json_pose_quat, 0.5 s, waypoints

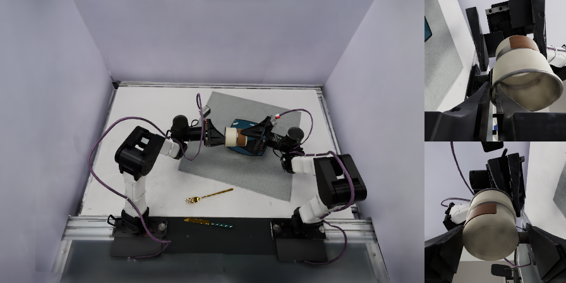R 301 -89 198, 40 92 -1, -1 -1 -100, 81. L 307 -24 171, 9 -100 2, -18 1 98, 5. Camera -178 33 962, 52 0 -86, 1 -100 1
{"right": {"position": [0.301, -0.089, 0.198], "rotation": [0.688, -0.697, 0.148, -0.141], "gripper": 0.081}, "left": {"position": [0.307, -0.024, 0.171], "rotation": [0.709, 0.698, -0.031, 0.097], "gripper": 0.005}}

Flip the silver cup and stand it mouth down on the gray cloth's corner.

{"right": {"position": [0.298, -0.084, 0.204], "rotation": [0.690, -0.697, 0.134, -0.140], "gripper": 0.077}, "left": {"position": [0.308, -0.025, 0.171], "rotation": [0.708, 0.699, -0.027, 0.098], "gripper": 0.000}}
